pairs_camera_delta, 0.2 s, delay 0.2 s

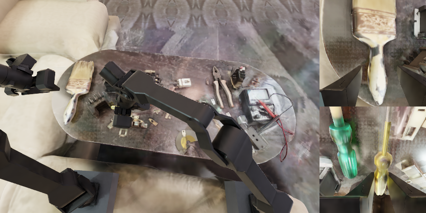R -155 2 615, -42 26 87, -5 95 -30, 13. L -392 -61 563, 31 18 93, 95 -10 -30, 45. Camera 590, 0 -44 -90

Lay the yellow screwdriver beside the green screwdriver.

R: position x=+0 y=+3 z=+6 rotation rx=-0.5 ry=+0.4 rz=-0.2 grip=-13 | L: position x=+0 y=+0 z=+0 rotation rx=-0.1 ry=+0.0 rz=+0.0 grip=-1
